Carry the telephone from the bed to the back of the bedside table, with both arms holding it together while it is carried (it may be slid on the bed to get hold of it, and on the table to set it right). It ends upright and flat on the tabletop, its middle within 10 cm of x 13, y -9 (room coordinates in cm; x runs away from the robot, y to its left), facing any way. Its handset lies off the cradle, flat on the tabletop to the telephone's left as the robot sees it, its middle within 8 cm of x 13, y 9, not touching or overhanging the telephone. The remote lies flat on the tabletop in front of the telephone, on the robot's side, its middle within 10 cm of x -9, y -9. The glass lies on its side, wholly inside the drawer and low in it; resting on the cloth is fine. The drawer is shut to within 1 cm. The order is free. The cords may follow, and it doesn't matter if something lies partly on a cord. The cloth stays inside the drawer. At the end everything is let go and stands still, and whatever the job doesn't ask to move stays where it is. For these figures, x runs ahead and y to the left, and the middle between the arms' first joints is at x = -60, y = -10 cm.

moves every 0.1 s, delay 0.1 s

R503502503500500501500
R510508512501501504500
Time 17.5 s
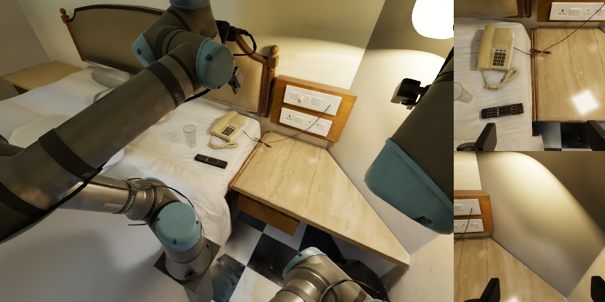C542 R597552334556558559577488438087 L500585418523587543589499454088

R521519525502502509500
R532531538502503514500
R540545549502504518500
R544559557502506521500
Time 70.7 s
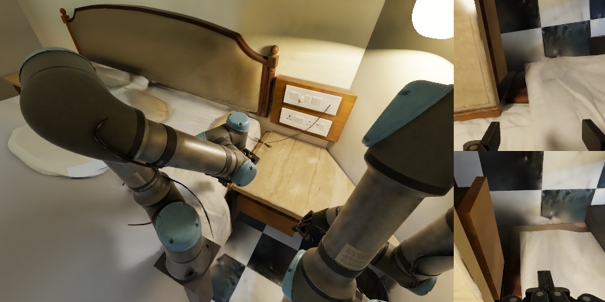C542 R568705359451584524452497412000 L505680403494600503442499418081

L473507579498487497500
L462512580499487497500
L454517575499489497500
L451519564499490497500
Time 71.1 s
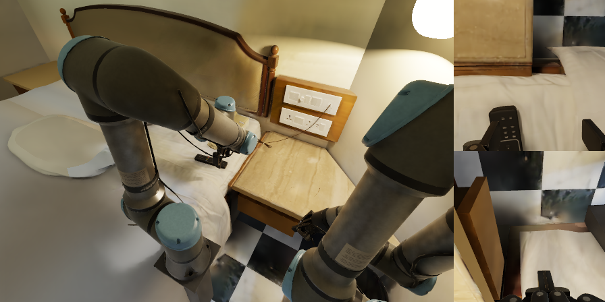C542 R568705359451584524452497412000 L494683431497600500456499410081

L457517549500492498500
L471511530500495499500
L487505513
L496501503
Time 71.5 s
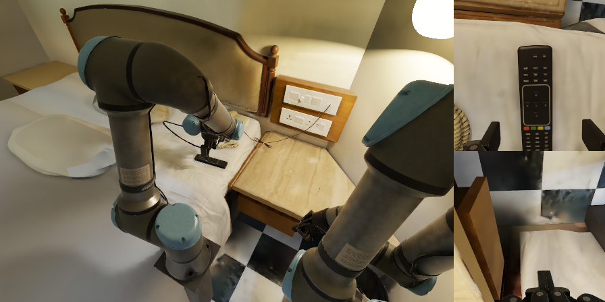C542 R568705359451584524452497412000 L480689448500600500465500407081

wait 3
L500502500
L500504500
L500508500500500500487
L500510500500500500487
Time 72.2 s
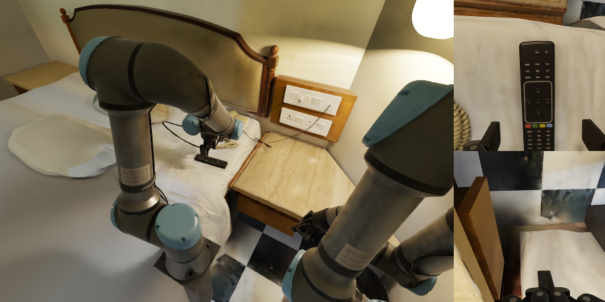C542 R568705359451584524452497412000 L480690448500600500464500407081

L501513500500500500480
L501515501500500500492
L500516500500500500492
L500516500
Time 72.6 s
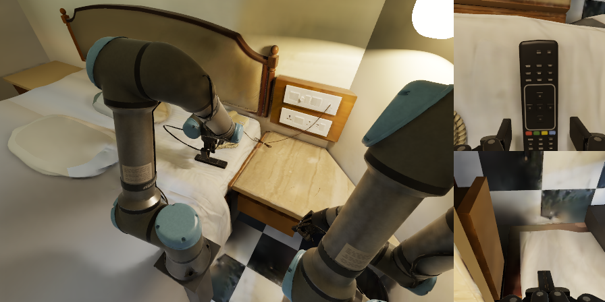C542 R568705359451584524452497412000 L480694449500600500464500407061

L500515499
L500514500
L500511500
L500509500
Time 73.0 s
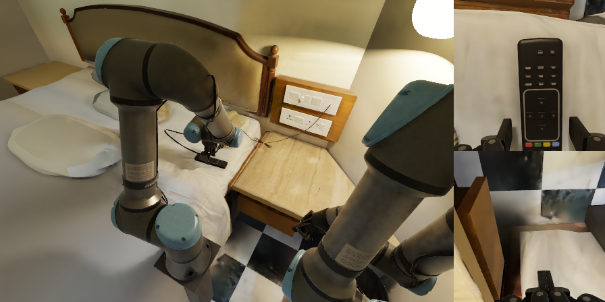C542 R568705359451584524452497412000 L480699449500600500464500407060

L500506499
L500504499
L500502500500500500460
L500502500500500500460
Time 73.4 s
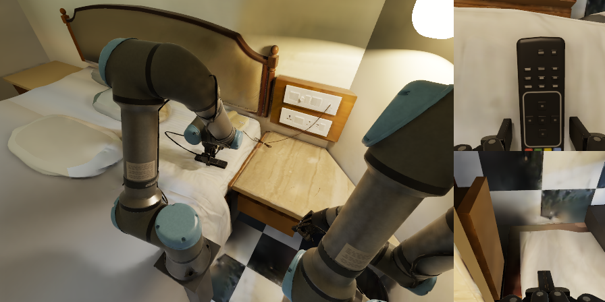C542 R568705359451584524452497412000 L480701449500600500464500407060

L500501500500500500460
L500501500500500500460
L500499500500500500460
L500498500500500500460
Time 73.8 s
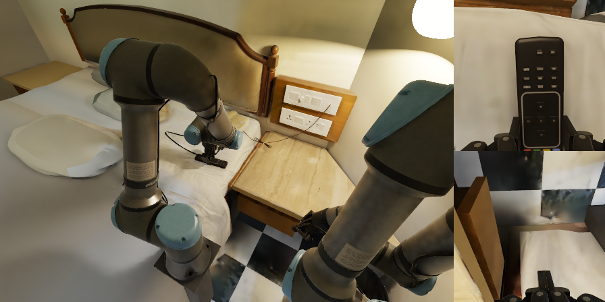C542 R568705359451584524452497412000 L480701449500600500464500407042

L500494500
L500490500
L501486501
L501484501
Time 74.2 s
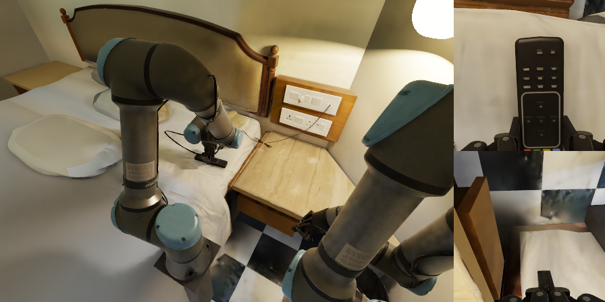C542 R568705359451584524452497412000 L480699448500600500464499407042

L501482501
L501482501
L501482502
L501482502
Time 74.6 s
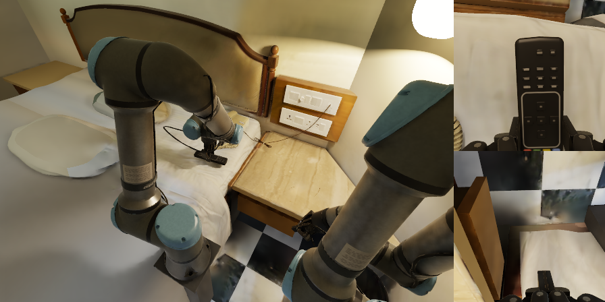C542 R568705359451584524452497412000 L480694448500600500464499407042

L501483502
L500484501
L500487501
L500490501
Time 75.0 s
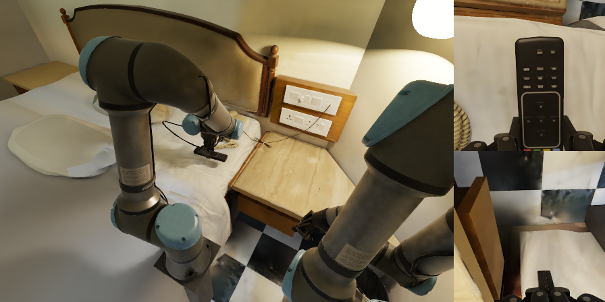C542 R568705359451584524452497412000 L480688448500600500464500407042

L501494501
L501497501
L501498501
L500498502
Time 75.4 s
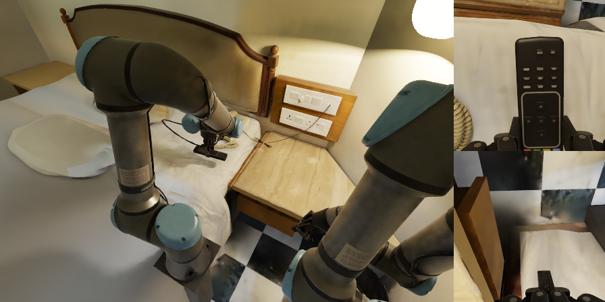C542 R568705359451584524452497412000 L480687448500600500464500407042

L500498502
L500498501
hold
hold
hold
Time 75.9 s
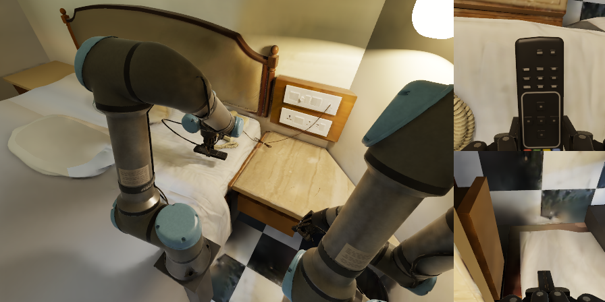C542 R568705359451584524452497412000 L480686449500600500464500407042

hold
L507502500
L527505500500501500490
L556511498500502500490
L584516493500504500490
L605521484500505500490
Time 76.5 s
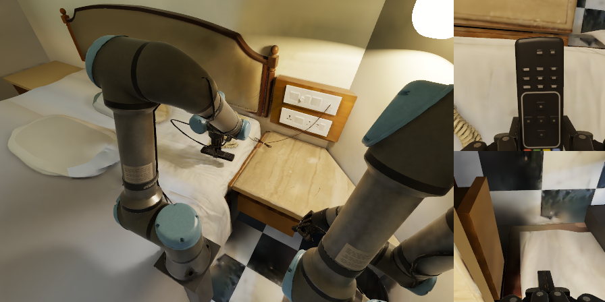C542 R568705359451584524452497412000 L493688448500600500463500407042

L618524471500505500490
L623526457500505500490
L621527444500505500490
L612527435500506500490
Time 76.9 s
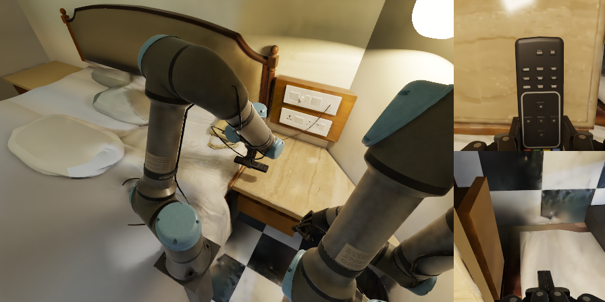C542 R568705359451584524452497412000 L541698433500600500456500410042

L598525430500505500490
L579522433500504500490
L558517444500503500490
L535512463
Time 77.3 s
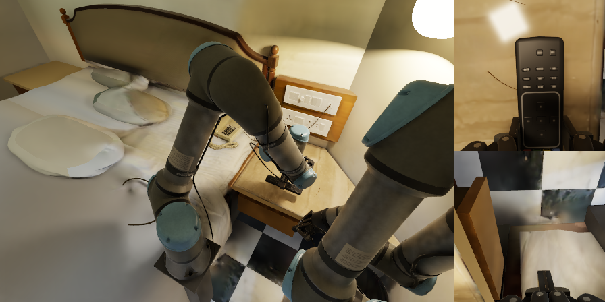C542 R568705359451584524452497412000 L572706409500600500451500413042

L515505484
L504502496
hold
hold
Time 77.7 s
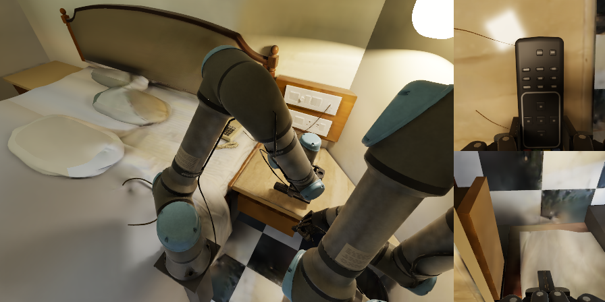C542 R568705359451584524452497412000 L576708405500600500450500413042

hold
L501502500
L501504500
L501508500
L500510500
L500512500
L499512500
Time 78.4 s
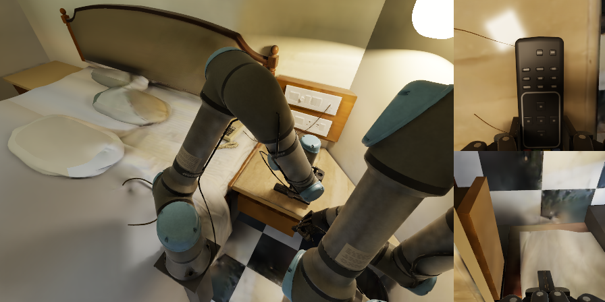C542 R568705359451584524452497412000 L577711405500600500450500413042

L499512500
L499510500
L499508500
L499506500
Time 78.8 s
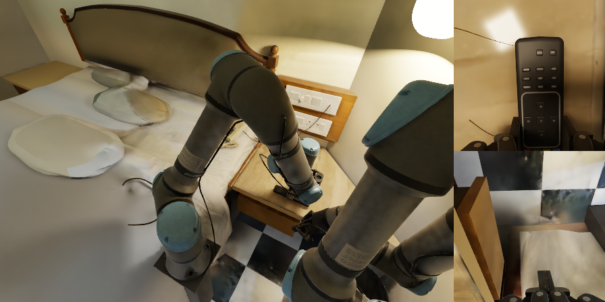C542 R568705359451584524452497412000 L577714405500600500450500413042

L499503500500500500525
L499502500500500500525
L499500500500500500525
L499499500500500500517
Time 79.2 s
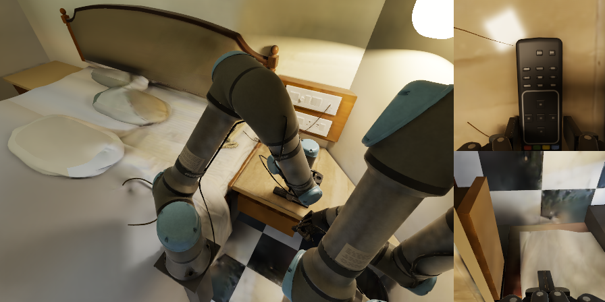C542 R568705359451584524452497412000 L577715405500600500450500413055

L499495500
L499492500
L499487500
L499485500
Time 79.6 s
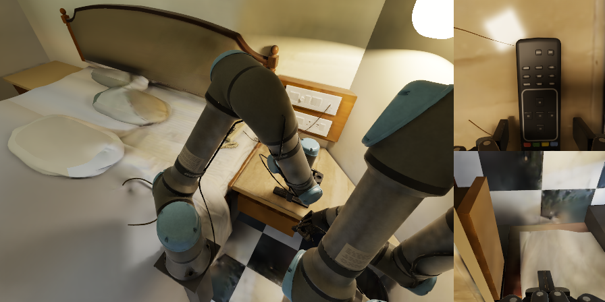C542 R568705359451584524452497412000 L576713405500600500450500413066

L500483500500500500490
L500483500500500500490
L500484500500500500485
L500485500500500500494
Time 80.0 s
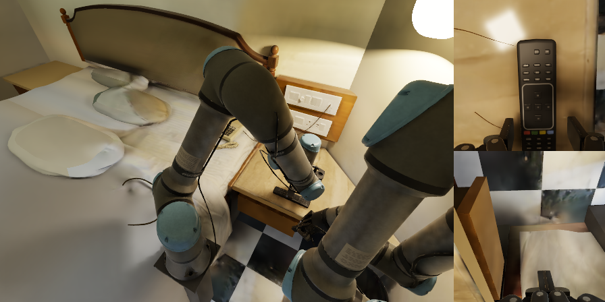C542 R568705359451584524452497412000 L576708405500600500450500413056

L500488500500500500494
L501490501
L501494500
L501497500
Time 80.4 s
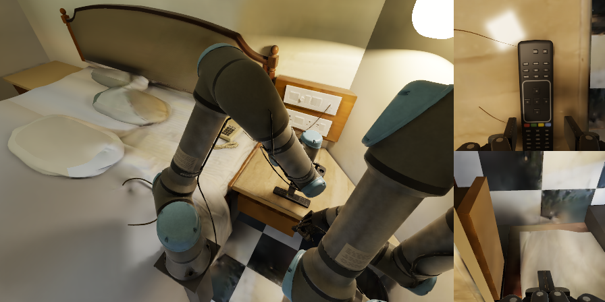C542 R568705359451584524452497412000 L576704405500600500450500413050

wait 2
L500498505
L502496517
L504494536499501500500
L504492556497501500500
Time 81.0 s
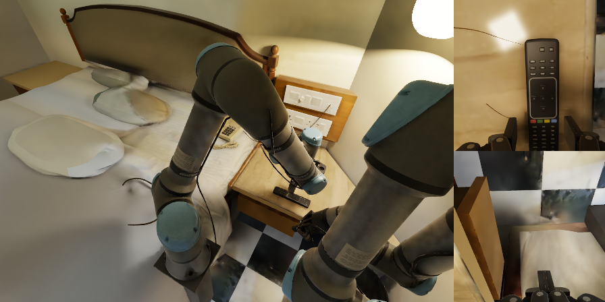C542 R568705359451584524452497412000 L577702410500600500450500413050

L499490575496502500500
L492487592496502499500
L480484605497502499500
L466481615497502498500
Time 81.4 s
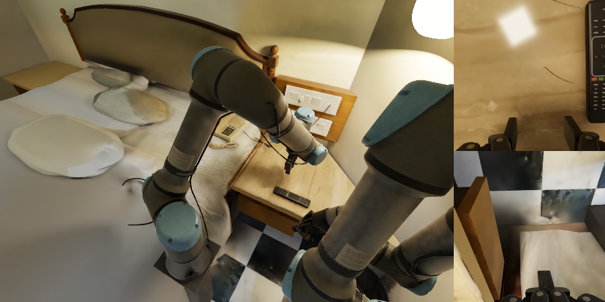C542 R568705359451584524452497412000 L575697442501600495448496415050

L450478621497502497500
L433477622496502497500
L417475618497502496500
L403475609497502496500
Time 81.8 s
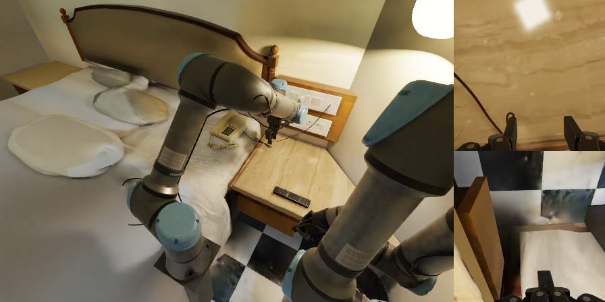C542 R568705359451584524452497412000 L557689482504600492446495416050

L393476597498502495500
L389477582499501496500
L391479567500501496500
L400481551500501496500
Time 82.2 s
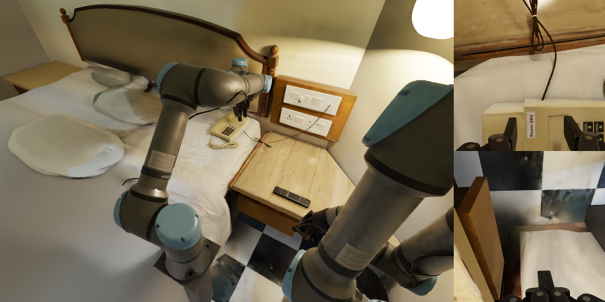C542 R568705359451584524452497412000 L513678519511599490444498417050

L413486537500502497500
L433490524500501498500
L458495513
L482499505
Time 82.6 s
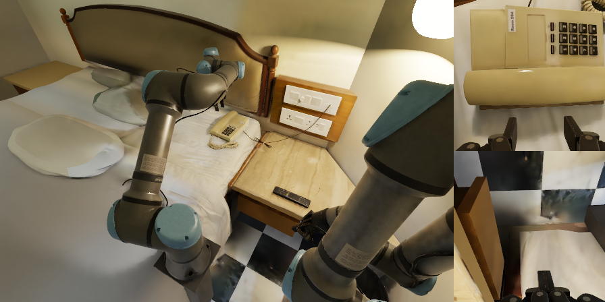C542 R568705359451584524452497412000 L489673530514599490443500418050

L496502500
L499503500
L499503500
L500502500
L500502499
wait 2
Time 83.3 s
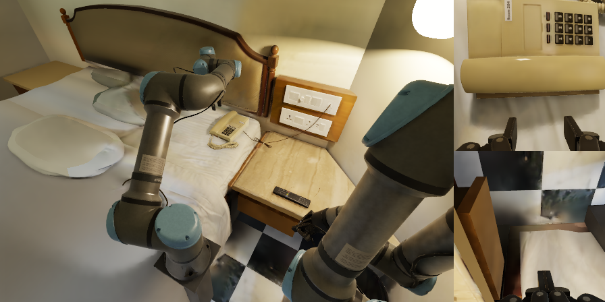C542 R568705359451584524452497412000 L486673530514599490443500418050

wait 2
R502500502
R505501508
R510501517499500500500
R513501526
